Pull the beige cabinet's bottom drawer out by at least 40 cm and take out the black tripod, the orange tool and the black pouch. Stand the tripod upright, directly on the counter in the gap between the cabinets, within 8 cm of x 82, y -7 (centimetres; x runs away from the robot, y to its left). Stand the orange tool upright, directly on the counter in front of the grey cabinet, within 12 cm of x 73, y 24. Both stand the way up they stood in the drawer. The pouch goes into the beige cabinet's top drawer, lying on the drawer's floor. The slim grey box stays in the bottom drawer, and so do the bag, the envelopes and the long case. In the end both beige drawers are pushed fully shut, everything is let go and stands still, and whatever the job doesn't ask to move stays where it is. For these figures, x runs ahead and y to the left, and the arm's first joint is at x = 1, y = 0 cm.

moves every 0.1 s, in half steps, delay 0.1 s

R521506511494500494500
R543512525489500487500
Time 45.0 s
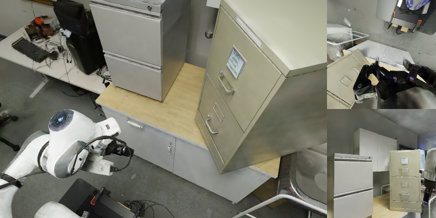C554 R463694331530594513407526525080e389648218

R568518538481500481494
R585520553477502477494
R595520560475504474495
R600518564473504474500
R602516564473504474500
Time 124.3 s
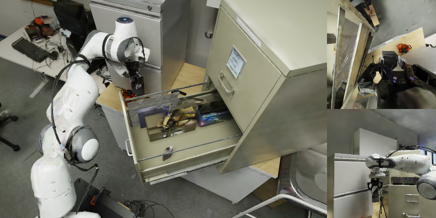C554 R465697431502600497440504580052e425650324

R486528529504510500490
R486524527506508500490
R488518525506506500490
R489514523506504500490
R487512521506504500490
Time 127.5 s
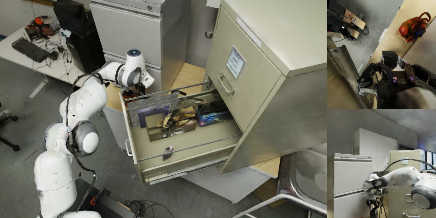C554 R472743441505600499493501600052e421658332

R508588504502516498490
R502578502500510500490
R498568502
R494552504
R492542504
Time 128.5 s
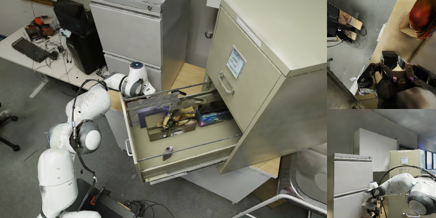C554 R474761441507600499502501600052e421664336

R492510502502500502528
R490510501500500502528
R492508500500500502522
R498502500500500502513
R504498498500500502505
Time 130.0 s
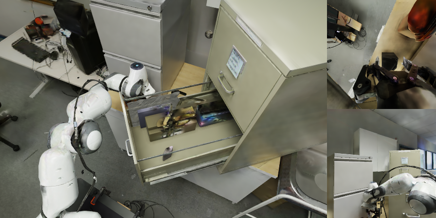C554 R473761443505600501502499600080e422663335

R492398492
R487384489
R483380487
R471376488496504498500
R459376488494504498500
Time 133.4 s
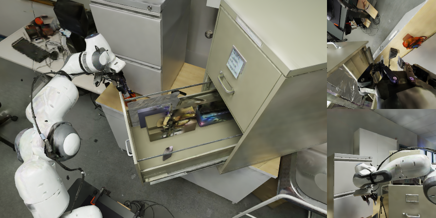C554 R452714429535593485484521596050e408647321

R444474398473462478484
R444474400471462478492
R446474401471462478483
R448476403471460478490
R452478403471458480482
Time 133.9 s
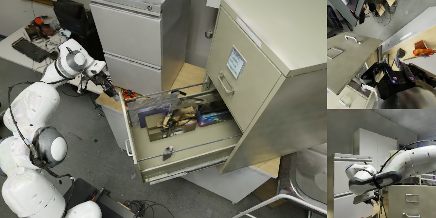C554 R442707414556580479473541587027e403640310

R456478401471458480490
R464478400471456482480
R470480398469456484489
R480480397469454486488
R488482395469452486500
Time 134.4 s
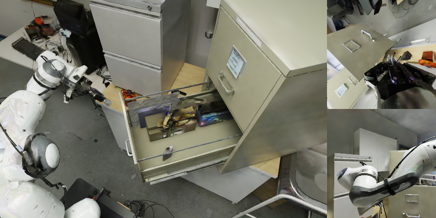C554 R436700400573565479466561572002e403633299

R498484394467452488500
R506484392467450490500
R517486391466450494500
R525488389466448496500
R519496415474460500500
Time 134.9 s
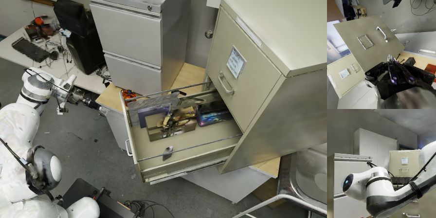C554 R437695384584553486460577550000e411628285

R527498417476460503500
R533498416474458500500
R528500430476462501500
R533500424476460501500
R535498420474458500500
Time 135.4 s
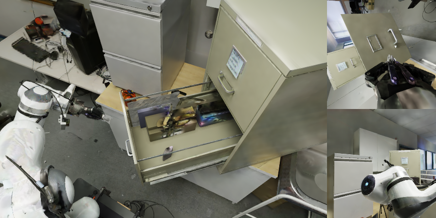C554 R444692372587549493455584531000e424626270

R530498428476462501500
R530500430478462503500
R528500436480464503500
R528500442482466501500
R523502447484470499500
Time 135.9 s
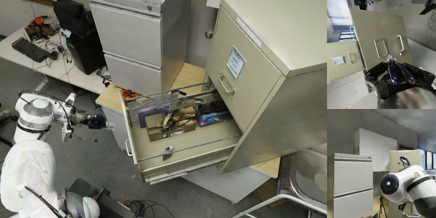C554 R450690361587548501452587512000e436629257

R516504459488474499500
R512506465488478499500
R510504471490480499500
R508504474490480497500
R508502474490480497500
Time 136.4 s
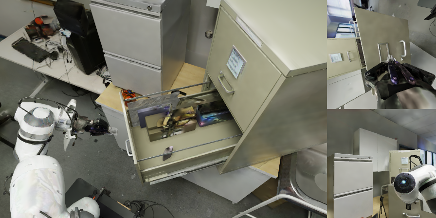C554 R454689355587549506451587503000e444633248

R508502474490482497500
R508502474490482497500
R507504478492484498500
R503504484494486498500
R501506488494486498500
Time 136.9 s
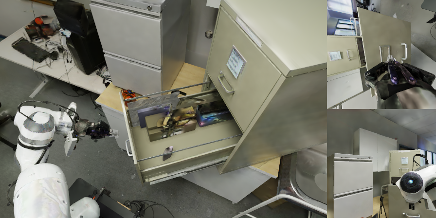C554 R455689352587549508451587498000e447635244

R498504492496488498500
R496504494496488498500
R496504494496490498500
R496506496498490498500
R498506498498494500500
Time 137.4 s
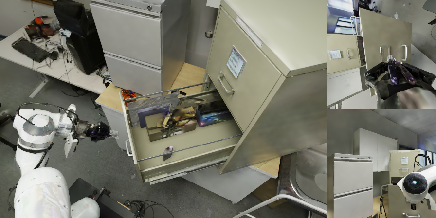C554 R456689351587548510452588495000e448636242

R498506502
R498504506
R498504508
R500502506
R500502504
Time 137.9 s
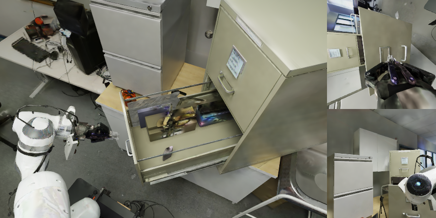C554 R455689351587548511452588493000e448637240

hold
hold
R517500509
R537500514
R549502517
R553504515
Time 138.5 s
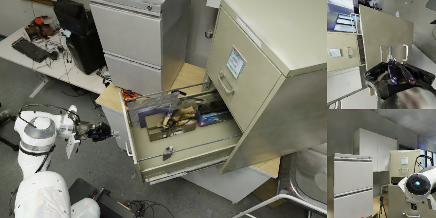C554 R458689352587548512453588493000e448637239

R545504513
R537504510
R533502510
R533502512
R549502515
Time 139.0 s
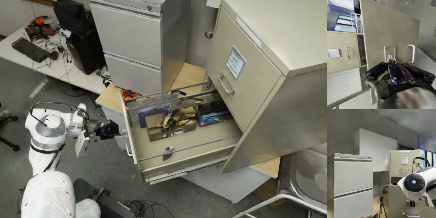C554 R465689354587548511453588493000e448637238

R569500522
R595500528
R612500533
R622500533
R626500534
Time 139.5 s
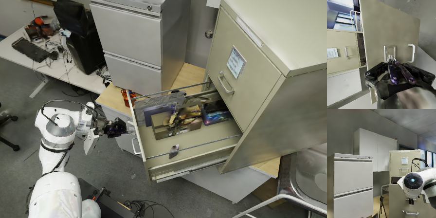C554 R474690357587548512453588493000e449638237

R614500531
R612500531
R612500531
R616498531
R595500526
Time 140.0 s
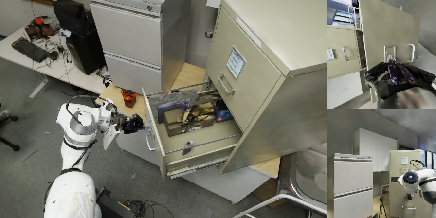C554 R491690362586549514452587493000e449639236

R599500526
R603500528
R614500531
R597498526
R603498528
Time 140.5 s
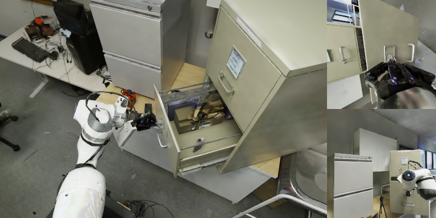C554 R504690366586549514451587493000e449638239

R607498528
R616498531
R599496526
R603496526498504496500
R607496528498506496500
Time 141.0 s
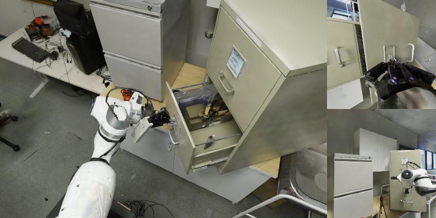C554 R518690370586550514451587493000e449636244

R614496531498506496500
R597494526498506496500
R601492526498506496500
R605490528498506494500
R612490531498506494500
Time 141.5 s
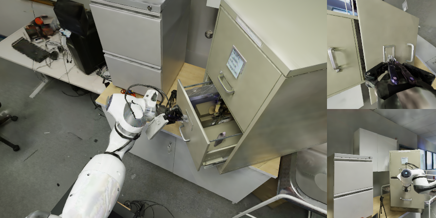C554 R532691374585550515450586493000e448634251

R620488533498506494500
R624482533498506494500
R605478528498508494500
R500500500500500500500
R500500500
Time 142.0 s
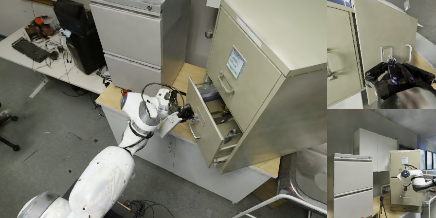C554 R544693377585551515450586492000e448633258

R490496501
R492498502
R494500504
R494500504
R494500504
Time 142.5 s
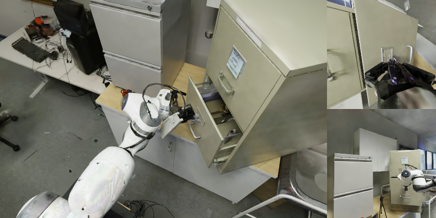C554 R544693376585550515450586492000e448632258

R502500506500502498500
R512500509500506498500
R521500511500506496500
R531500516502508496500
R545496521504508496500
R500500500500500500500
R500500500
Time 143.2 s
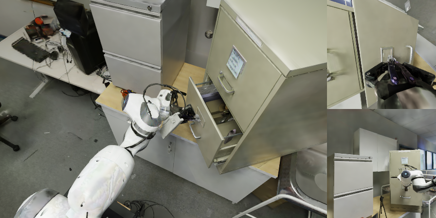C554 R545694377585550514451586490000e447632259

R486494493
R488498495
R490502497
R494502498e510504493
R496502498e512506493
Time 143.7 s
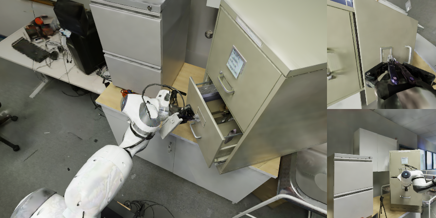C554 R544693376586550515452587490000e446631259

hold
hold
hold
hold
hold
hold
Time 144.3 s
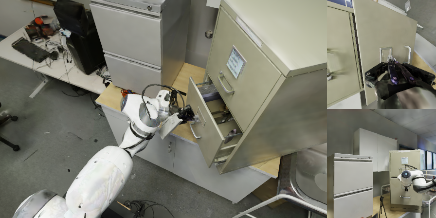C554 R544693376585550514451587490000e447632259

hold
hold
hold
hold
hold
hold
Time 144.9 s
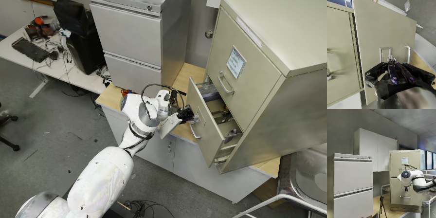C554 R543693376585550514451587490000e448632258

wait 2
R506498504
R510498505
R514498505
R516494507
R517492509
R517490511
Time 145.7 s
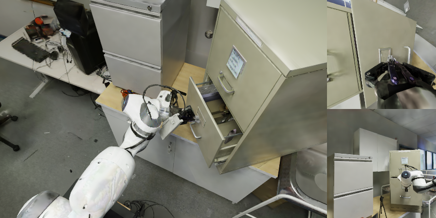C554 R545695375585551513450586490000e448632259

R517490513
R517490513
R517490515
R521488513
R525486512
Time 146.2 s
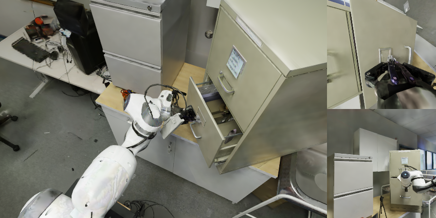C554 R546695376585551513450586490000e449633260

R529484512
R535482512
R541482512
R535482512
R537482512
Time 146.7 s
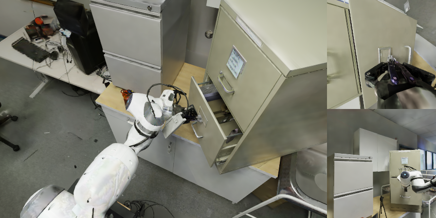C554 R548696377585551513450586490000e450633262

R537482510
R533480510
R535480510
R537480510
R534480508
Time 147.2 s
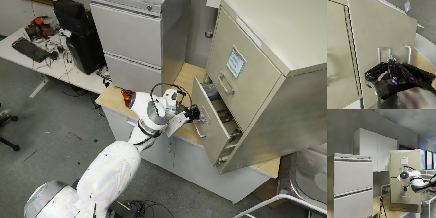C554 R551696379585550513450586491000e450633265

R536480508
R538480508
R534480508
R536480508
R537480510
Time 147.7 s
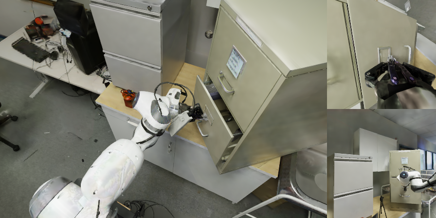C554 R554696379586550512450586492000e452633267

R534480508500494500500
R538480508500494500500
R539480510500494500500
R538480508500494500500
R541480510502492500500
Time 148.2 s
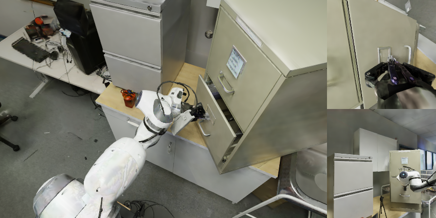C554 R557696380586550511451587491000e453634268

R543480511502492500500
R539480510502492500500
R543480511502492500500
R545480511502494500500
R541480510500494500500
